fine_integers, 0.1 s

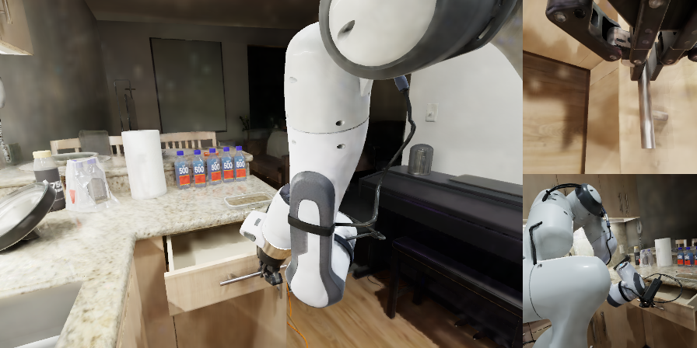R 563 152 -79, 56 -4 -83, 83 -7 56, 12. Camera 9 418 356, 87 -42 -25, -44 -90 -3
56267,15212,-7912,19503,18027,5569,1197

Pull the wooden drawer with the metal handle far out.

53953,15417,-8287,19797,18169,5145,0
